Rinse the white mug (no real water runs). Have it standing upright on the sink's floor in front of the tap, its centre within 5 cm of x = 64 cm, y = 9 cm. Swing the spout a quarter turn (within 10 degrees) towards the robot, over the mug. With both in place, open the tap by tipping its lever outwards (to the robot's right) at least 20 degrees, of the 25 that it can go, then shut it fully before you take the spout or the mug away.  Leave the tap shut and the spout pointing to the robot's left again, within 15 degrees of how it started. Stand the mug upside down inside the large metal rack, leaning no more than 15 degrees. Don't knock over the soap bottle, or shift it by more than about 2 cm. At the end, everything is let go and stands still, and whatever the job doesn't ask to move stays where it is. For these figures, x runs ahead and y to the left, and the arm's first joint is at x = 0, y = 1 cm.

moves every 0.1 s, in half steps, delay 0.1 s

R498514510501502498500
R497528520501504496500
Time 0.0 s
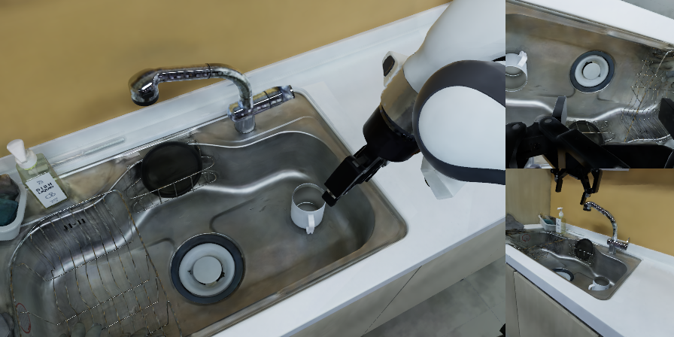C555 R535640338469595495429473435089e619561240

R495550537505506493493
R494568551505508491493
R494580560506510489490
R493584564507512488500
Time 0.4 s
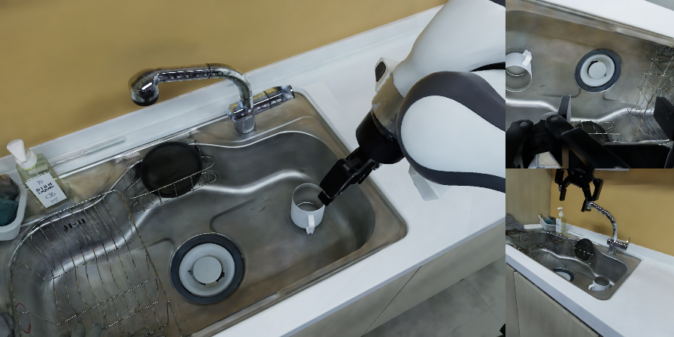C555 R534646342470595497427475436081e616561243

R494582566507512488491
R492580566508512486500
R494578566508512486492
R494576568507512488500
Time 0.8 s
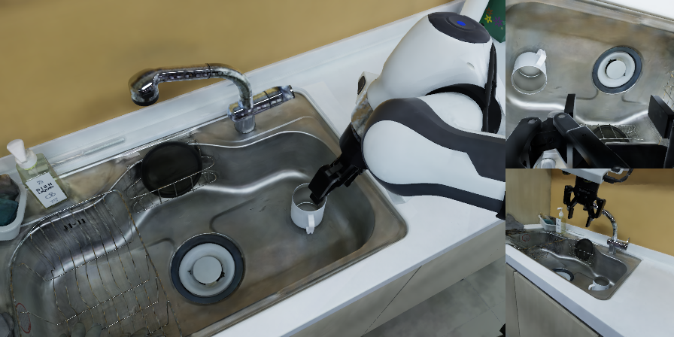C555 R533659350476597500423481439073e610561251

R492574572507512488491
R491574576507512488495
R491574576507512488492
R488574577507512488500
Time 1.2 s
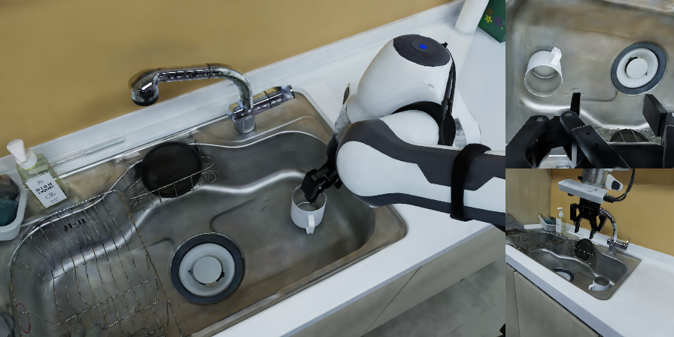C555 R532671357481598504419487443063e603563260

R488574577507512488492
R488576577507510488495
R489578575506510489492
R489578575508510490500
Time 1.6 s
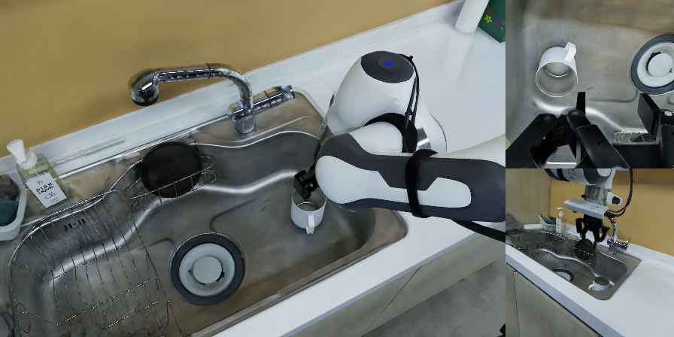C555 R531683366487599508416493446054e596566269

R490580573508510490494
R490582571508510490500
R492584567505510491495
R490586565505508493500
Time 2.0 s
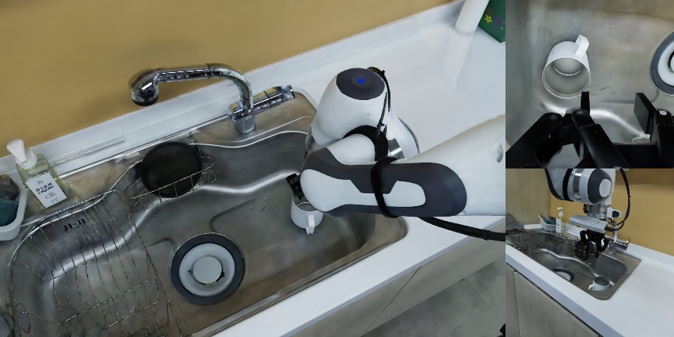C555 R530695373492599511414498450047e590572278

R492560550504506495500
R491558541504504495500
R491552535503504497500
R492550531505504498500
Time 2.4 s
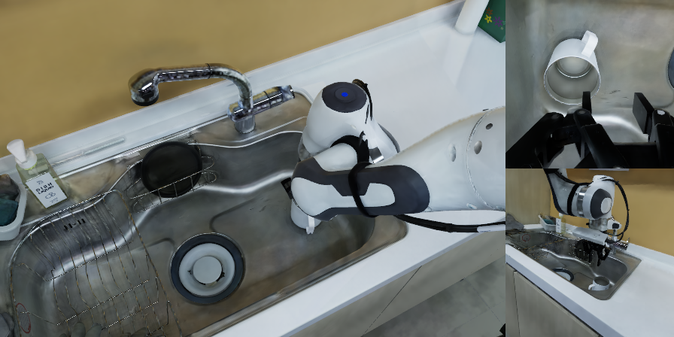C555 R529706378494599511412500452045e585578285

R495536526
R495534524
R496528522
R497526520
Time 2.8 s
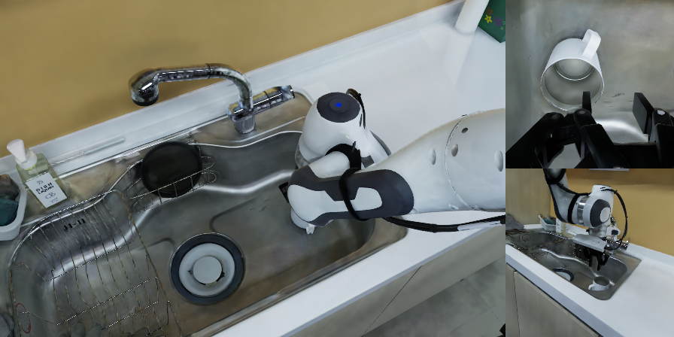C555 R529712380494599512412501452045e582581289

R497524520
R497522520
R497520518
R497518518
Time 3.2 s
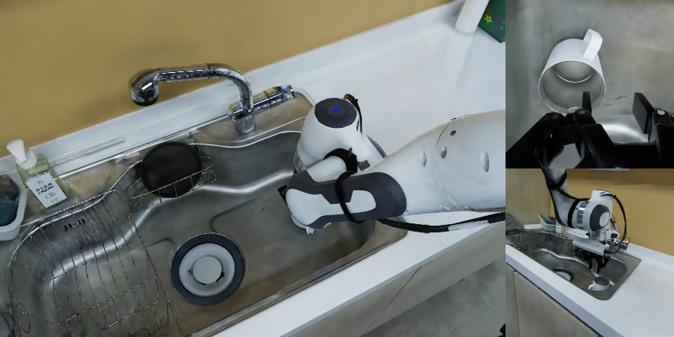C555 R529716380495599512412501452045e581583290

R497518518
R497514518
R498508516
R498504516
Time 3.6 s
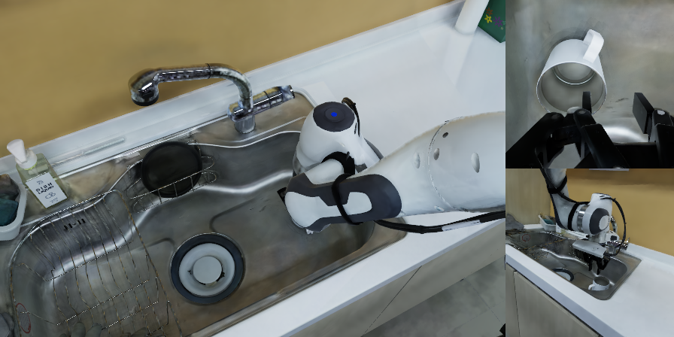C555 R528718381495599512412501452045e580584292

R499500515
R499500515
R499500515
R500500513
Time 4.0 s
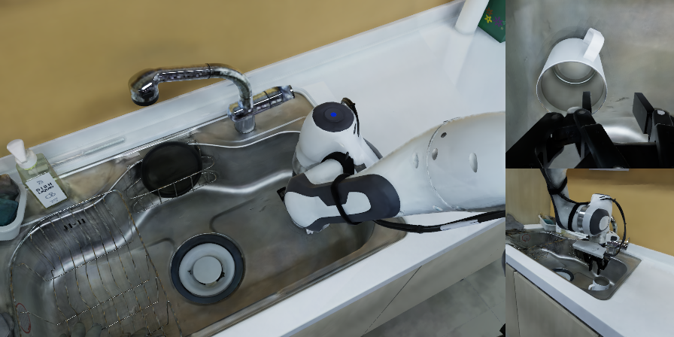C555 R528718382495599513412501453045e580585292

R499502508
R500502504
hold
hold
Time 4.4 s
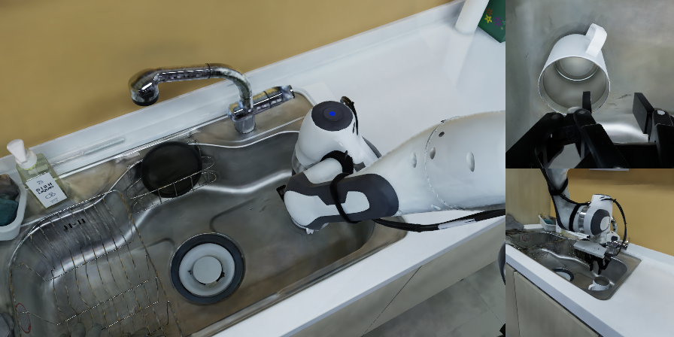C555 R528719383495599513412502453045e579586292

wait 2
R497512501
R493526502501500498500
R492550505
R491568507
R491574512
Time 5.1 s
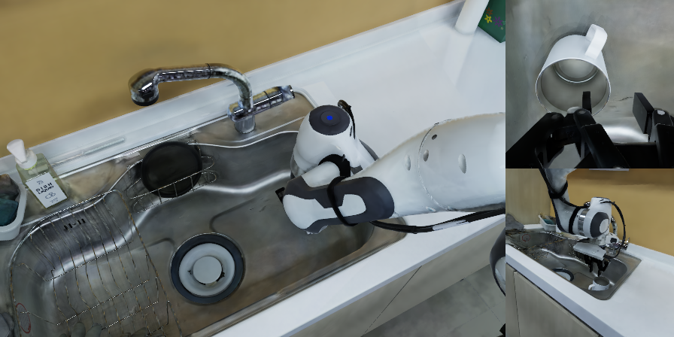C555 R528722383496599514412503453045e578588294

R494574515
R495558513
R495542513
R496522509
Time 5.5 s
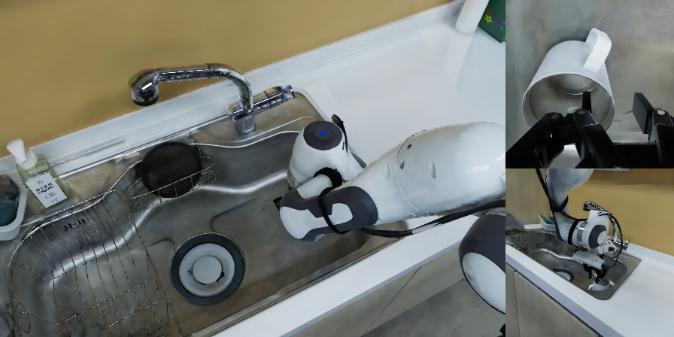C555 R527733384497599514412504453045e575594298

R495508507
R498500506500500500460
R499498504500500500460
R500498500500500500460
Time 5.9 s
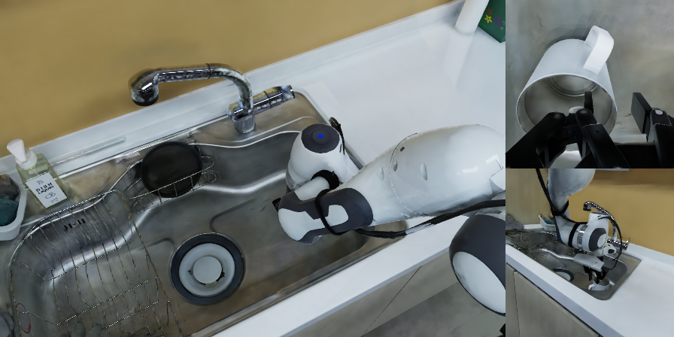C555 R527735385497599514412504453037e574596299

R501500498498500499468
R501500498498500499479
R501500498498500499489
R501502498498500499494
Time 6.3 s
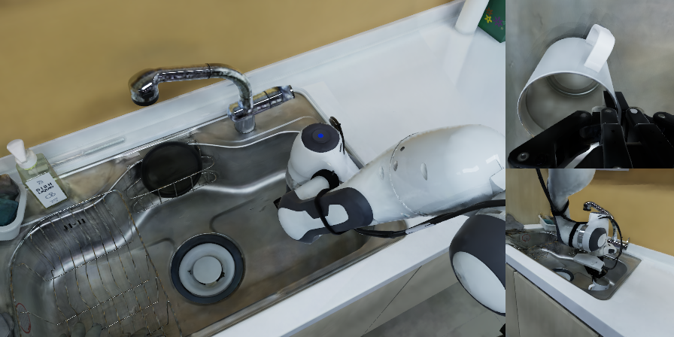C555 R527734385496599514412504453007e574596299

R501502498498500499494
R501502498498500499494
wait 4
R499484497
R499468497500502500494
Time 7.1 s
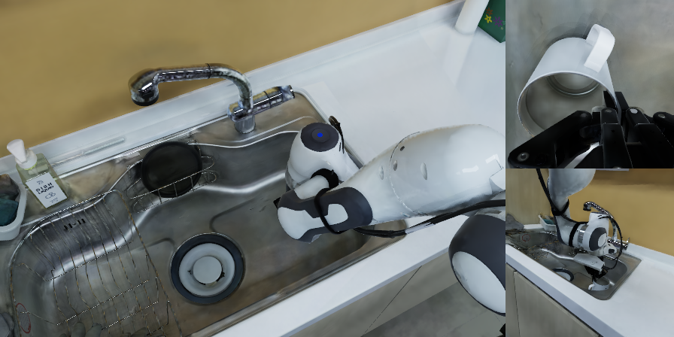C555 R527734385497599514412504453007e574596299

R487464495500516500494
R475460493502532501494
R461462490504544501494
R454468487503550503494
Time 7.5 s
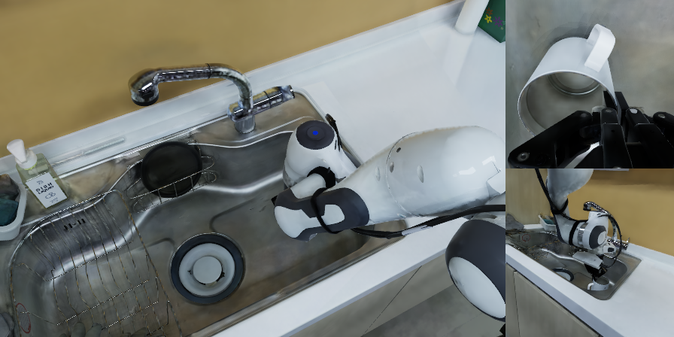C555 R525733385499599514408504461006e572596297

R453474489503552503494
R456482492503554503494
R458488499504556501494
R457492501504556501494
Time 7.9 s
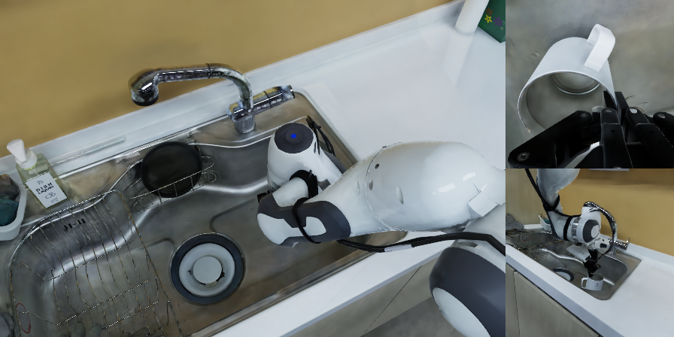C555 R518731383502599515401504486006e566596292

R456494503504554501494
R456494503504554501494
R462498505504548501494
R467502507504542501494
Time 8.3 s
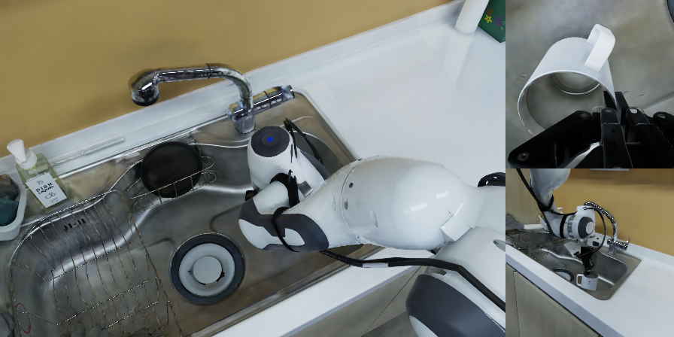C555 R512731381506599515401505513006e560599289

R481510510504530501494
R492514510502520501494
R500516511502512501494
R503514510502510501494
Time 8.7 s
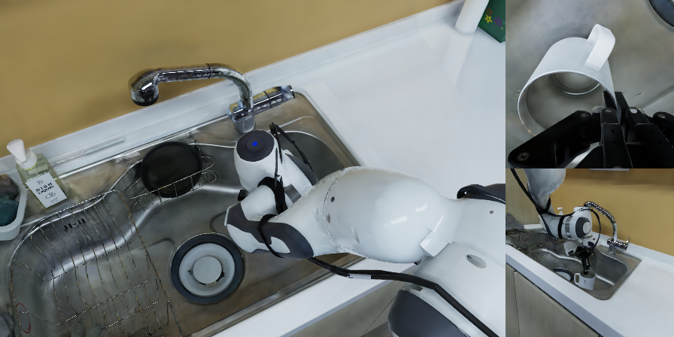C555 R509733381509598515404505526006e556603288

R501504509501506503494
R499502508
R502506507
R502510507
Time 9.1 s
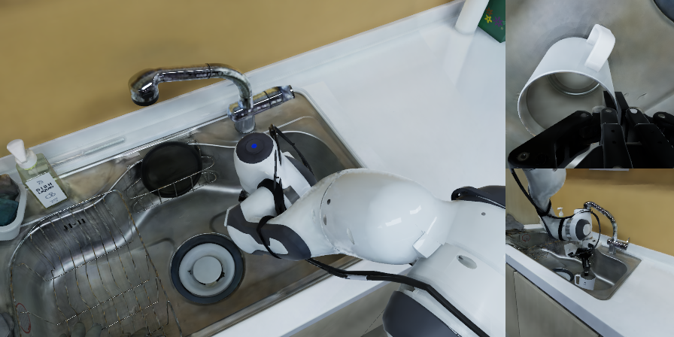C555 R510735381510598515404505528006e556604288

R502510505
R502510505
R502510505
R502510505
R502510505501504503538
R502510505501502503538
R502510505501502503536
R497502507501500503526
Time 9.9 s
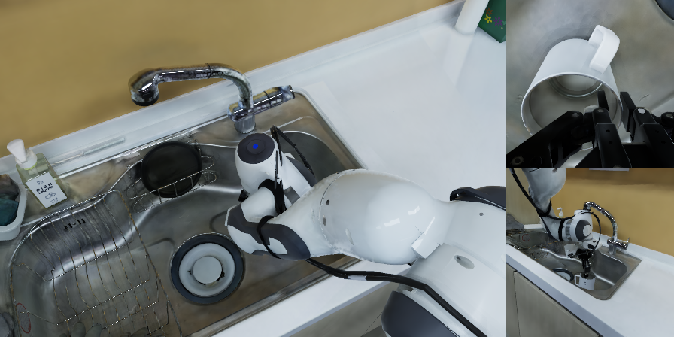C555 R510736381510598515405505529023e556605289

R495494507501500503516
R494488504501500503507
R494490500
R497492497
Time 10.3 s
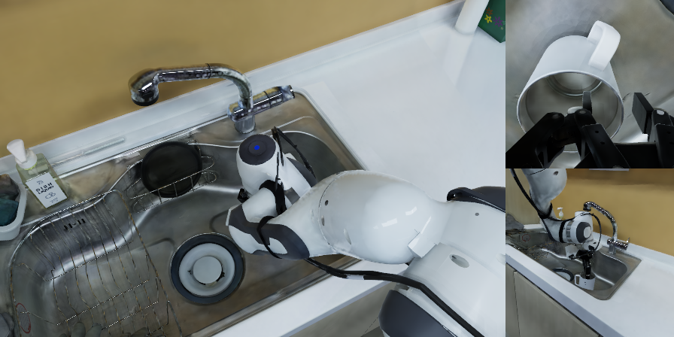C555 R510737383509598516405504530044e555606289

R500494496
R500496494
R500496494
R500496494
R500496494
R502498494
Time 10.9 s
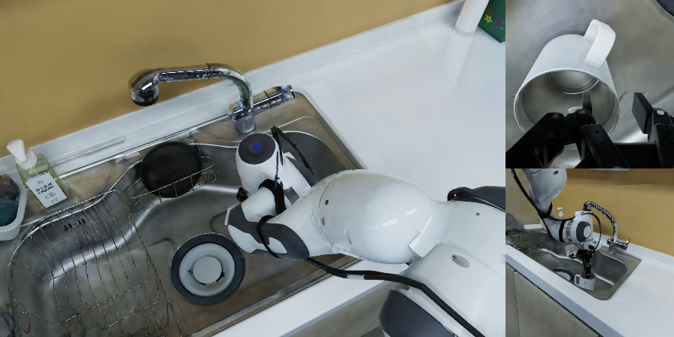C555 R509736383508598516405503530044e555606289

R504500495
R507500494
R506500496
R504500495
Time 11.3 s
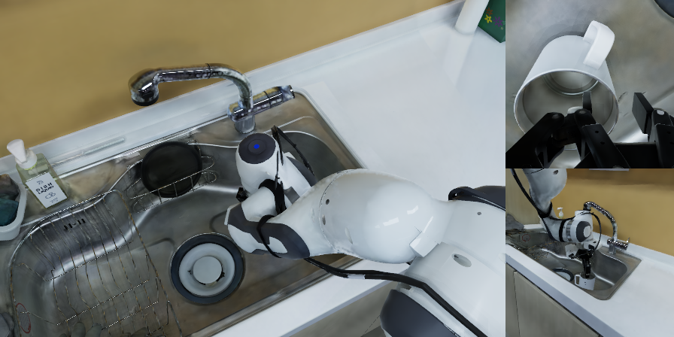C555 R510736383508598516405503530044e556605289

hold
hold
hold
hold
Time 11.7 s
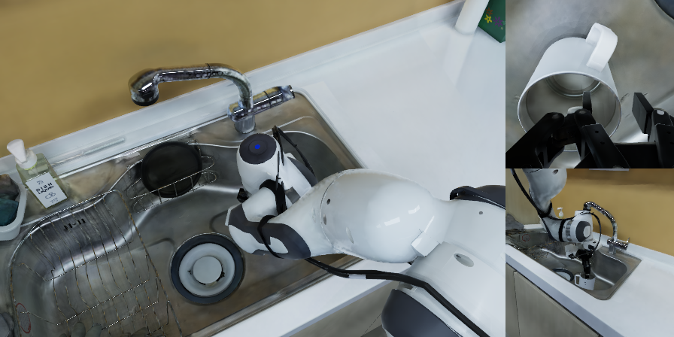C555 R510736382508598516405503530044e556605289

hold
R498484499
R497466497
R493426489
R492390482
R486362482503492499500
R482346487506488500500
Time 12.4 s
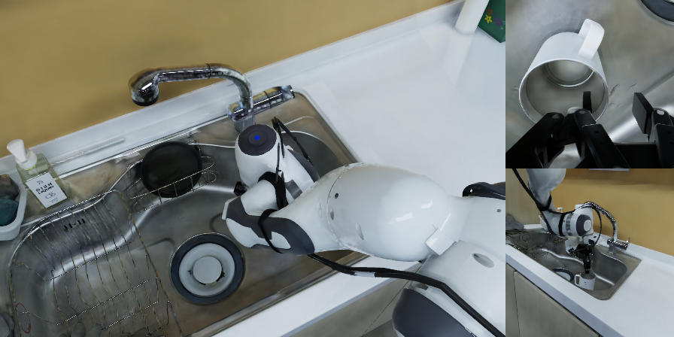C555 R507727382506598517404501529044e558600287

R475344497511480504491
R473352505515474506491
R470358512519468507487
R467364520520466510495
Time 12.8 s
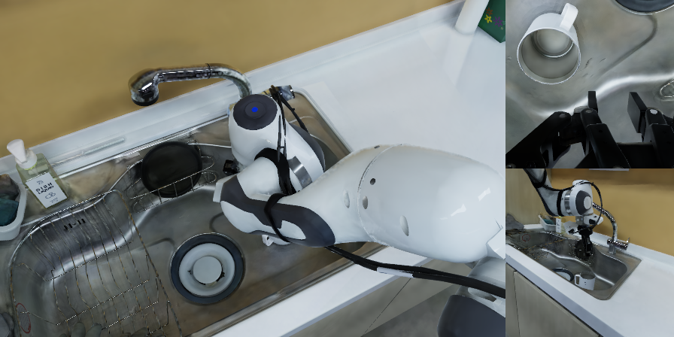C555 R501703383499597523402494521035e564589281

R460366526522464510490
R457366529524462511495
R453366529524462511489
R451368528525462514494
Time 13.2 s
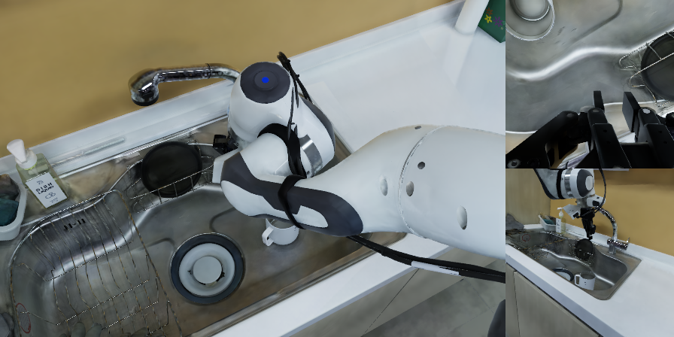C555 R494681387488594532401486504025e570581277

R448366530525462514490
R447366533525462514495
R445366537523462513490
R442364540523464513494
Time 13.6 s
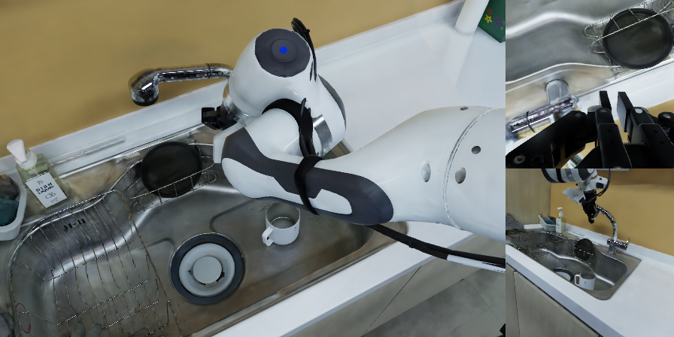C555 R487660390474588540403479485013e576576275

R437370549522464515491
R432378556522466515500
R432404566519470512494
R432428577516476508500
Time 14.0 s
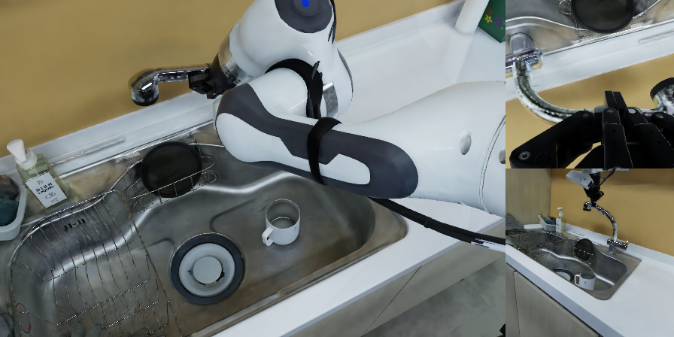C555 R480639395461581544409473467004e579575276

R430460589511482504500
R427486597508486501500
R427508603504490500500
R426520607503492499500
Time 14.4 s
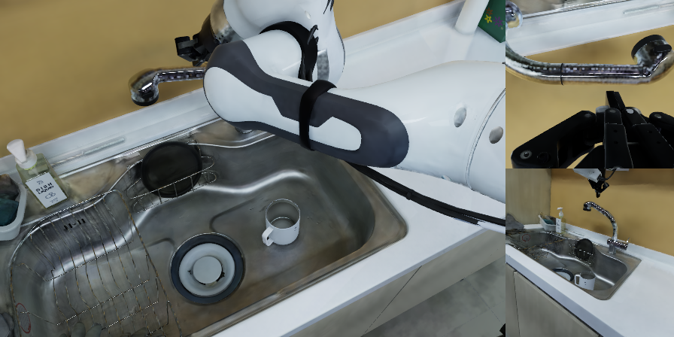C555 R473629404454576546413472459001e576580282

R426528607501494498499
R426532607501494498499
R431552592503494499499
R434562578506494502499
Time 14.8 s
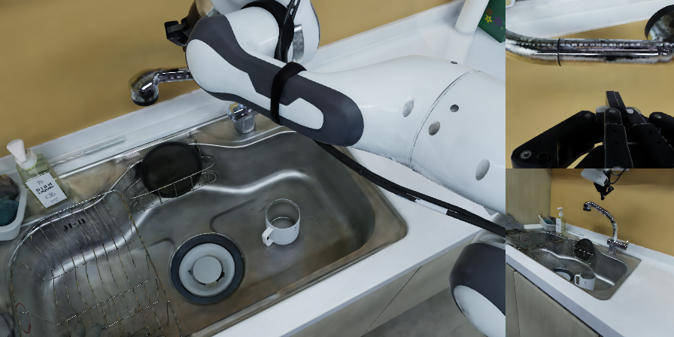C555 R468633417456578544413473459001e569594293

R440564552507494505499
R453578523503494503499e473586531
R473578486501490498499
R488566459501488496499
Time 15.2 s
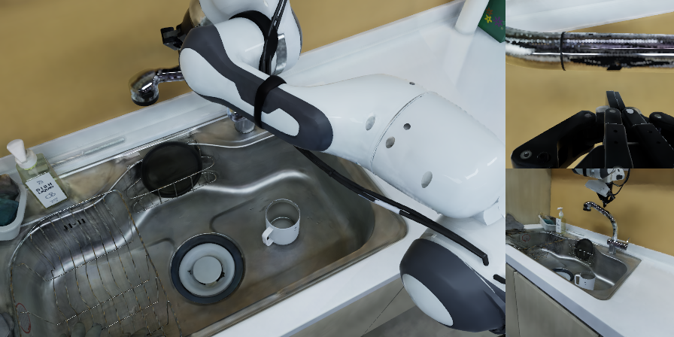C555 R464642425455577545413473459001e565608301

R506544432501484492499
R524526409498482489499
R540514395496478483499
R552514385493474480499
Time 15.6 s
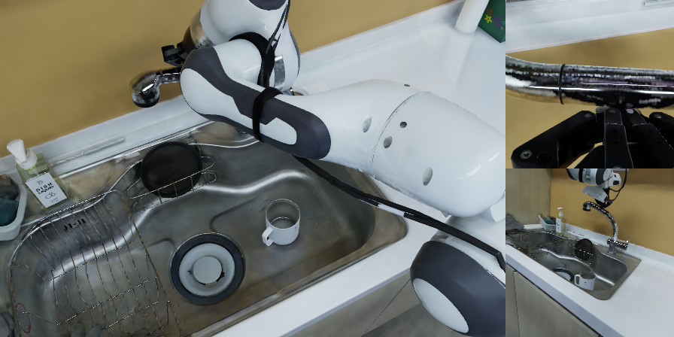C555 R464647420454577544414475454001e566602297

R563522385492472476499
R570530388491470473499
R582536396491470473499
R590538404490470470499
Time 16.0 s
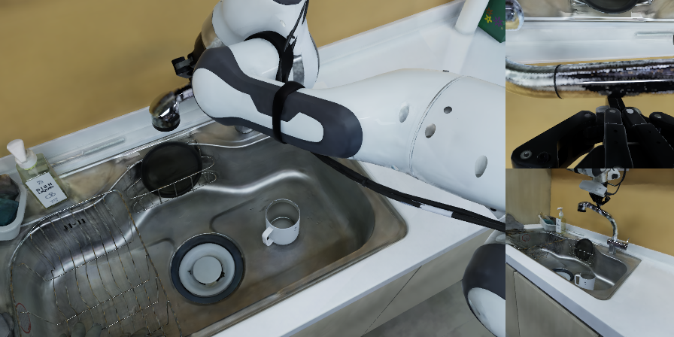C555 R471645409456581538418482445001e572588290

R599538413490470470499
R604536422488470470499
R610534435490470470499
R614532447490470470499
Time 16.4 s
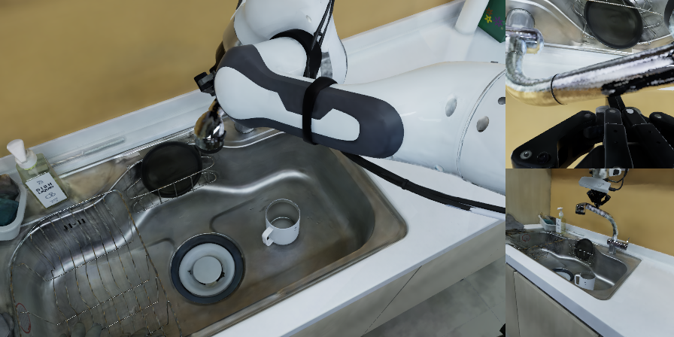C555 R482646400461586532424489436001e578580284

R615530460490472470499
R616528471490472470499
R609526483491474473499
R603526492490476475499
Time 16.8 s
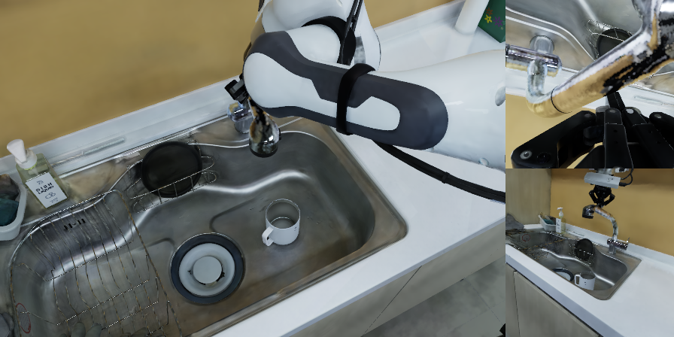C555 R496647396467591525432495427001e584575281

R584526498493480478499
R570526501494484483499
R547508501495488485499
R532490499495492490499
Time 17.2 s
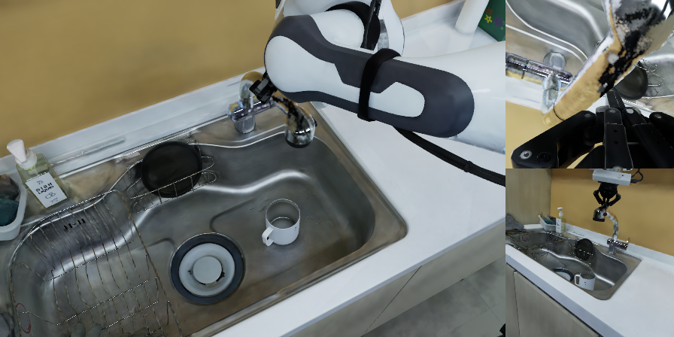C555 R505647395472594520438498422001e587574280

R520456503497494492499
R515424512498494493499
R527426531502494501514
R539442549505494508510
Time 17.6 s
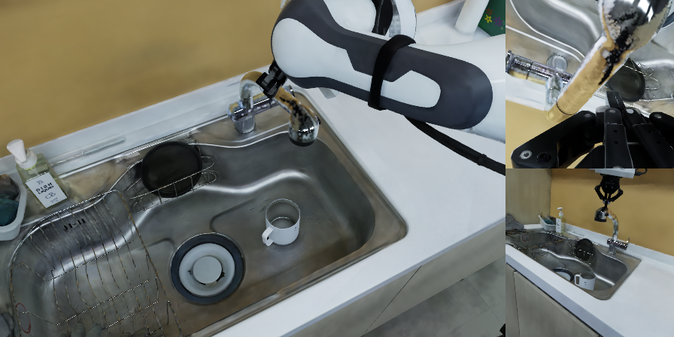C555 R508640395473594519439499421002e589573280

R558480562508492514518
R564508569506492517509
R564524573509492521519
R563532571511492521511
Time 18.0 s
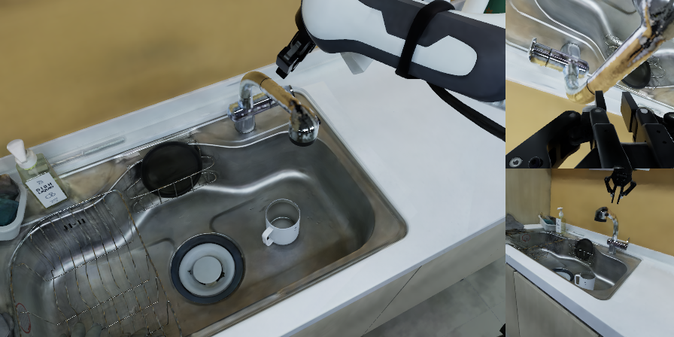C555 R517634402467592521440497420023e592572280

R557540569511492521519
R554542567513492522510
R544556564512492519515
R534570562511494517506
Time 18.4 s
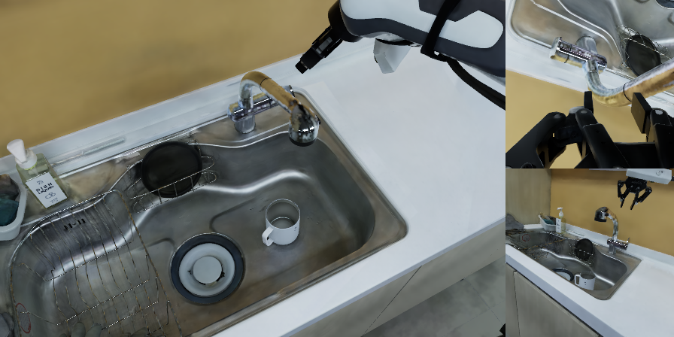C555 R527638411456587524443495418043e596572282

R516588555508494512507
R501598548508496507500
R489604541507496505500
R482604536506498502500
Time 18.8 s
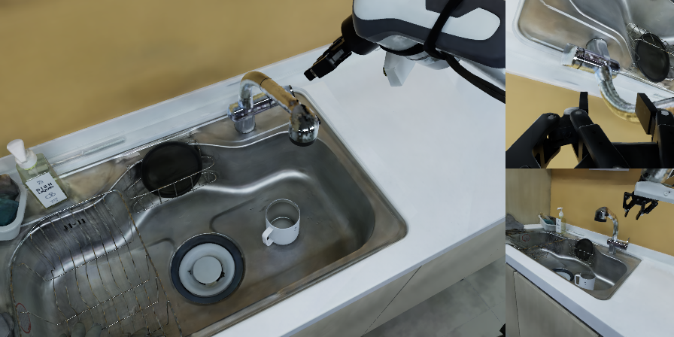C555 R531649416451583526445493417050e596574287

R480604537
R481602540
R479598550
R478592558
